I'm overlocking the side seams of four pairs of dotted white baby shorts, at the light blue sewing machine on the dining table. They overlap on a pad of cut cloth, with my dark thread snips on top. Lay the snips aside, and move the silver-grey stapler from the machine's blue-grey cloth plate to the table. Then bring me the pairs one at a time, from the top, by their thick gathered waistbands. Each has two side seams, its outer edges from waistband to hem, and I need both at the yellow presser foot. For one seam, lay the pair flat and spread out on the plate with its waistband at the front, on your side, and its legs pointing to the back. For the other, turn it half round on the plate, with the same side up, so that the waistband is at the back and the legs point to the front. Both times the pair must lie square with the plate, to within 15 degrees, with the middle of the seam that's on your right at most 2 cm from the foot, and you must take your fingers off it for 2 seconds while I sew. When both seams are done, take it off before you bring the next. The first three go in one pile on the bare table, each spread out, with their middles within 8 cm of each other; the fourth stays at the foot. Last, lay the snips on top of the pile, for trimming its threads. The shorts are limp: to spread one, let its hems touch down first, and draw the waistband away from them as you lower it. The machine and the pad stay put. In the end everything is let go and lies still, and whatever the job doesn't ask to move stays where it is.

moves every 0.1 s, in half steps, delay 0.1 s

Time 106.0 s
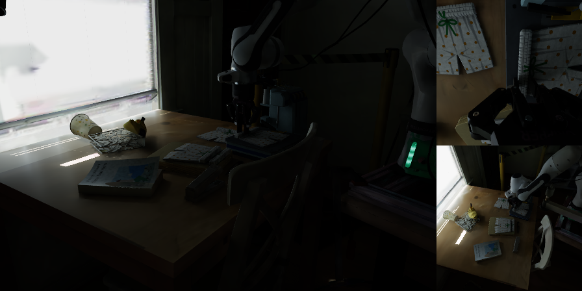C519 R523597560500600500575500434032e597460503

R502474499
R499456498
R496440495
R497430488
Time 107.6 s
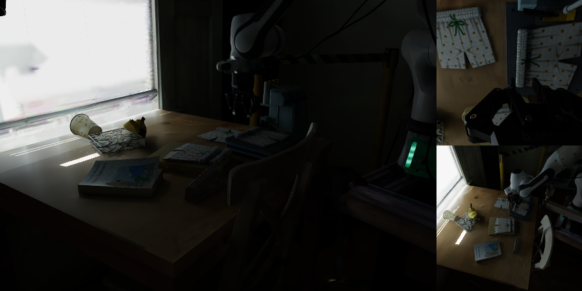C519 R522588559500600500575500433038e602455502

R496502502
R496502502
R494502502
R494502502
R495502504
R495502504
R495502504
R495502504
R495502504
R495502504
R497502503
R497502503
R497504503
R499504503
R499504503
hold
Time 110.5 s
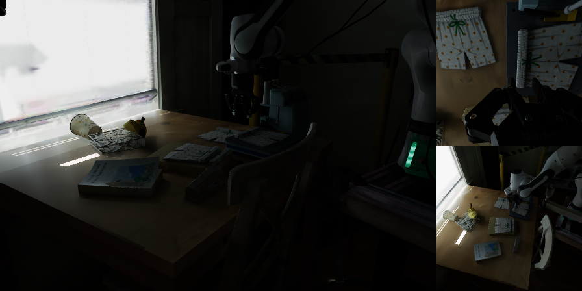C519 R522589560500600501575500434038e601456502

R500534500
R499532498
R497528499
R497524499
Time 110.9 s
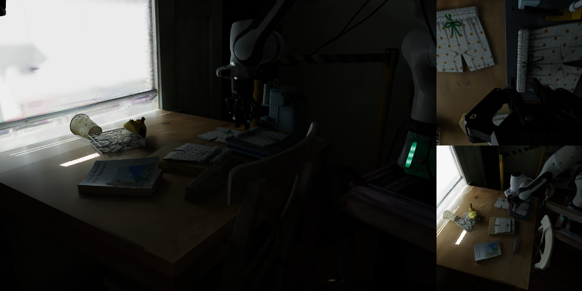C519 R522593560501600501574500433038e599458502

R497520499
R496518500
R496518500
R495520498
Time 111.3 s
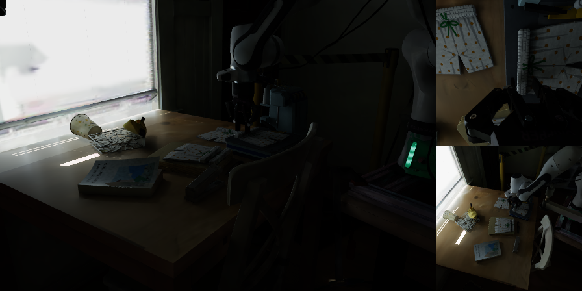C519 R523596560501600501574500433038e597459502

R495516498
R495510498
R494506500
R494502500
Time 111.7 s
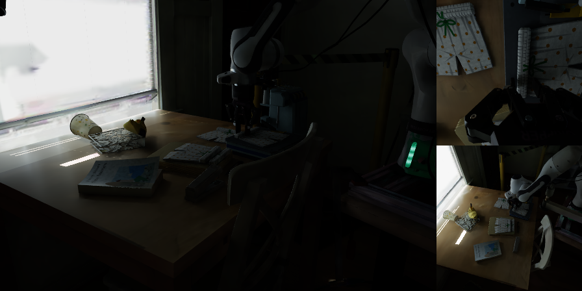C519 R523598560501600501574500433038e596460502

R494502500
R495502498
R497502499
hold
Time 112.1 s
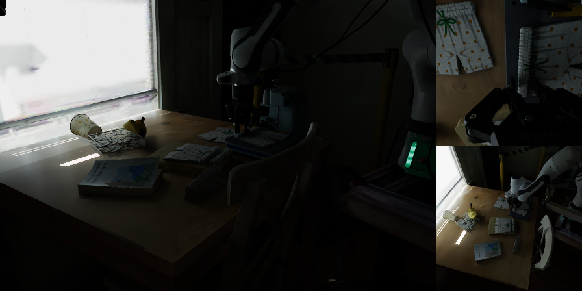C519 R522598560500600501574500433038e596460503

hold
hold
hold
hold
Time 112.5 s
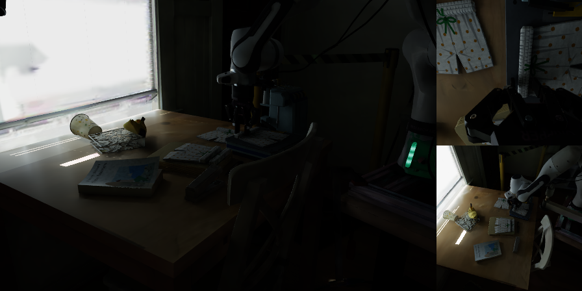C519 R522598560500600500575500434038e596460503

R500500500500502500462
R500500500500502500462
R500500500500502500466
R500500500500502500476
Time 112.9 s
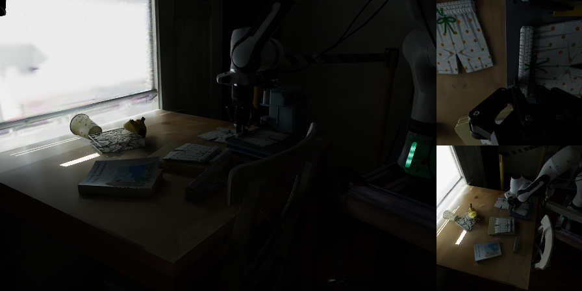C519 R522598560500600500575500434022e596460503

R500500500500500500481
R500500500500500500482
R500500500500500500482
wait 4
R497474488500502500490
R495450478
R495406461499514498490
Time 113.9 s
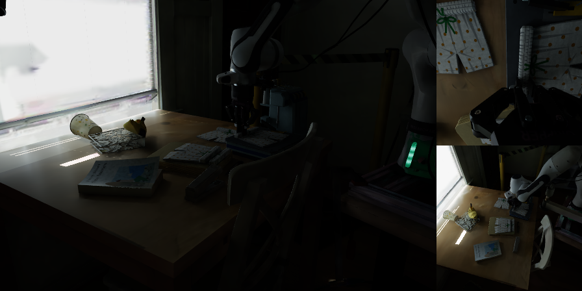C519 R521598560500600500575501433019e597460502

R501368445499522498490
R506340432497532497490
R515372442495526498490
R524372442492530497490e605434519
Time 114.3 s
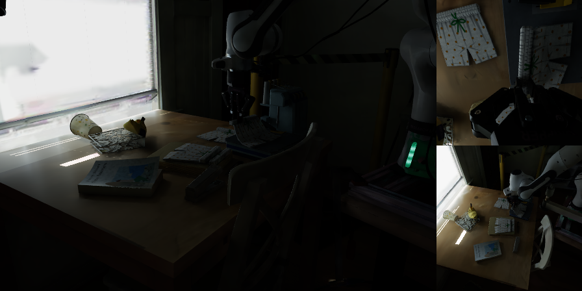C519 R517583555499600503568503426019e603455500

R515386457494538496490e580452521
R499388466496548495490
R469408483496552495490
R447434498498552494490
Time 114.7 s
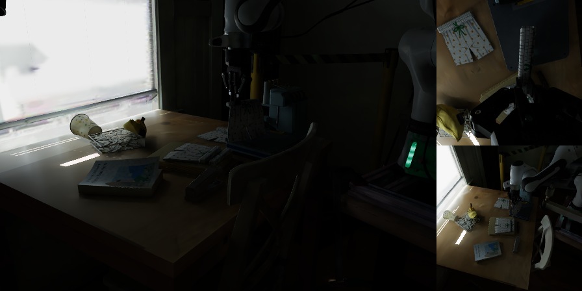C519 R515567550497600501552502415019e612449501

R456462508500540494490
R445488519501540491490
R436504529501540491490
R433510532501538491490
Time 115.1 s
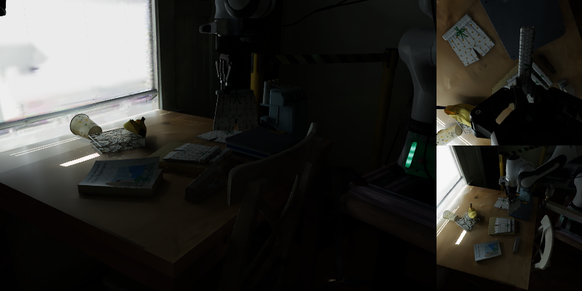C519 R506559550496600499533501406019e609451500

R423512534501540491490
R417512535501542491490
R422508530501538491490e420572516
R417506530501538491490e421578524
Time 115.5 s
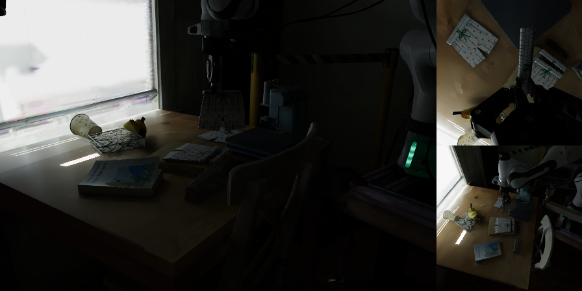C519 R495560555497600500514500401019e598459499

R414504532499540492490
R419502529500538494490
R420508536500544494490
R419516540500550494490
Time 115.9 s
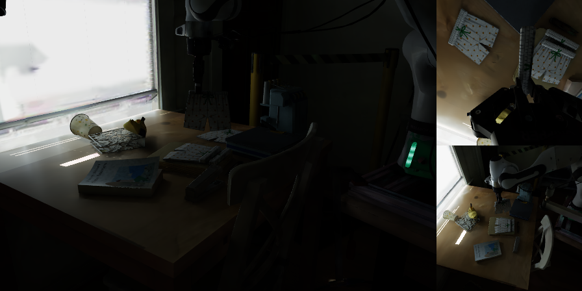C519 R483561560497600500495499400019e588469503

R440534549500554494490
R464550558501556493490
R495562561501552493490
R518564558501548493490
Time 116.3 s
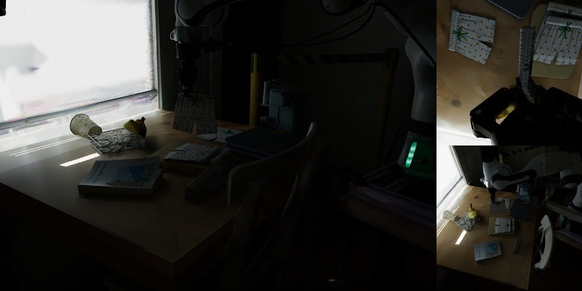C519 R476567568497600500469499405019e581480509

R526554548500540494490
R535540553500534496490
R540532559501528497490
R540522555504522498490
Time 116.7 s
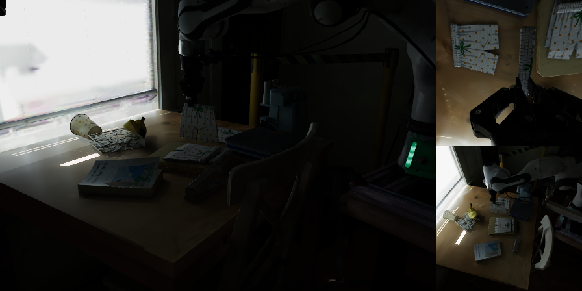C519 R479577576500600499452499412019e579485513

R546520559504516498490e510486518
R551518561502512499490e512482519
R547512550502508499490
R552516552501506497490
